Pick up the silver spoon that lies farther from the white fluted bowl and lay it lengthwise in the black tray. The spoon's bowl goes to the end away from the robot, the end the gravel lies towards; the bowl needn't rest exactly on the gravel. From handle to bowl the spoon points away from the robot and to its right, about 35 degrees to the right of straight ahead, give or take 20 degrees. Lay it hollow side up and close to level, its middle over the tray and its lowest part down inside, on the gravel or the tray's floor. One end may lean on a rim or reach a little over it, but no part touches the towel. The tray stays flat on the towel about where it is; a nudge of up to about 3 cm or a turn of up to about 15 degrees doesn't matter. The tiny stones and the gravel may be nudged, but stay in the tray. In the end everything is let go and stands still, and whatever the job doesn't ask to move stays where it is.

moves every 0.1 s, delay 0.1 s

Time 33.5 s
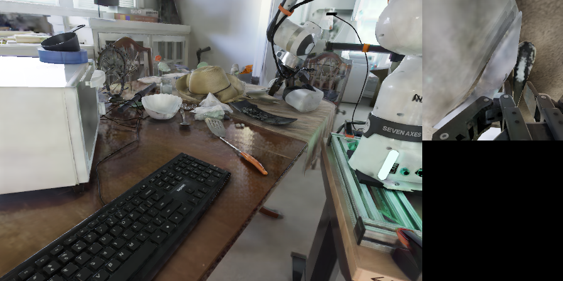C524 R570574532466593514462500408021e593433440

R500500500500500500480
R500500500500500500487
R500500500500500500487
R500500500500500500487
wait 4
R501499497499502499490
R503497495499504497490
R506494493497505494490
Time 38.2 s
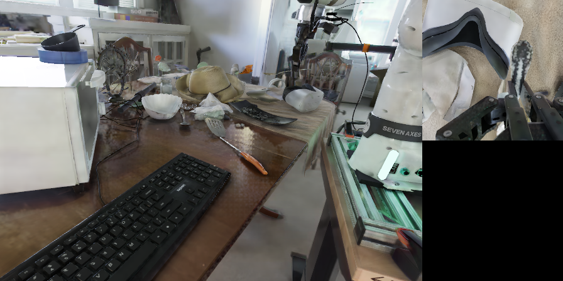C524 R585535504494600505444501417013e616412400

R476506449507513509490
R477506449508513510490
R478506449508513510490
R485504459505509508490
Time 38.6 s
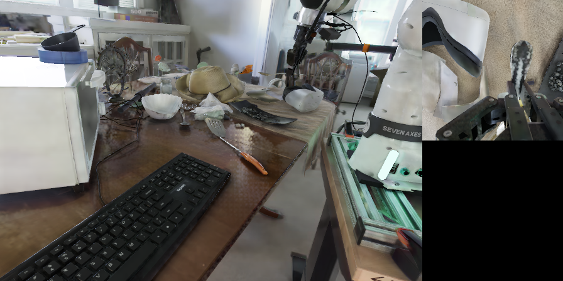C524 R577537494487598514435502424013e623411392

R487503462504508507490
R489502467504508506490
R489502469504508505490
R490503470504507504490
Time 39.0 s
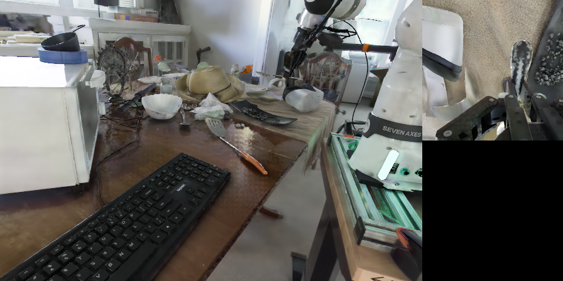C524 R573538486481596520429501429013e627412386

R492503473503506504490
R496502478502505503490
R497501481501504503490
R497501483501504503490
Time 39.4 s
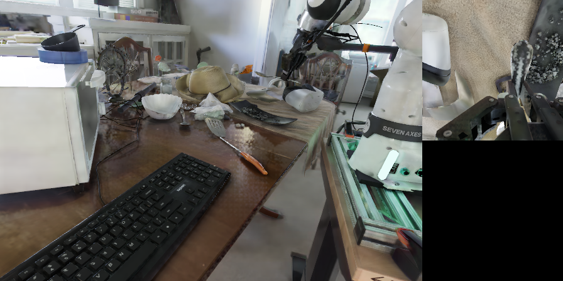C524 R570539481479595524426501432013e628412383

R497501482502504502490
R496502481502504502490
R496502481502504502490
R498501483501503502490
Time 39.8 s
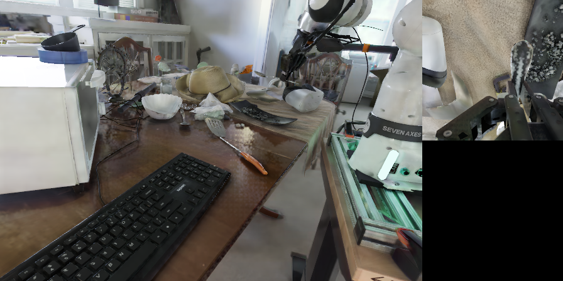C524 R568540479478594526425501434013e628412381

R499501486500503502490
R501500489
R501500490
R501500490
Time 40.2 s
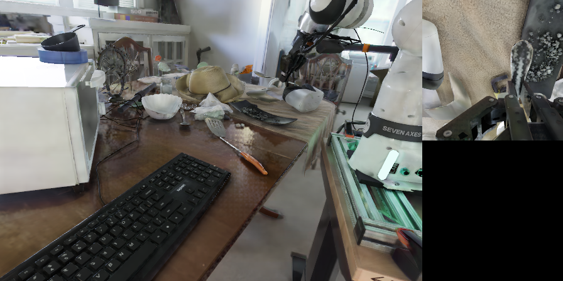C524 R568540478478594527424500435013e628412380

R501500490
R501500491
R501499494
R501499497
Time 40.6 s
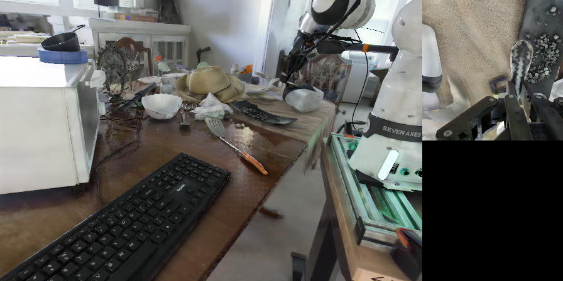C524 R568540476477594527423500436013e629413379

hold
hold
hold
hold
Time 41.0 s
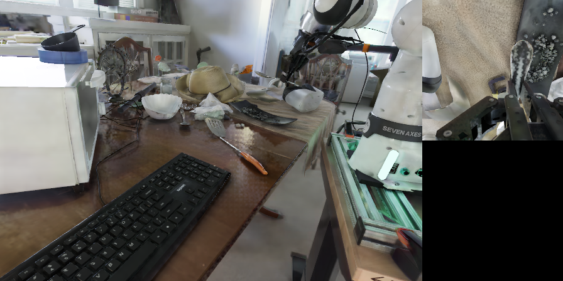C524 R568540475477593528423499437013e630413378

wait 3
R496506495
R491511489499501499490
R484519480499502498490
R477526473499503498490
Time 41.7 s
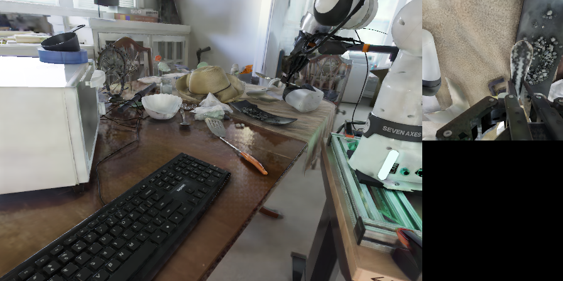C524 R568541474477594527422499437013e630413378

R479525476500503498490
R480530476499504499490
R479533476499504500490
R483527483498504501490
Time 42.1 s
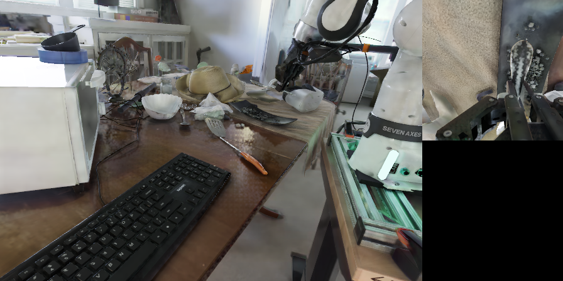C524 R562548466480594528421501439013e626412382

R486532487498503501490
R489536490
R492539494
R494542496e437506546
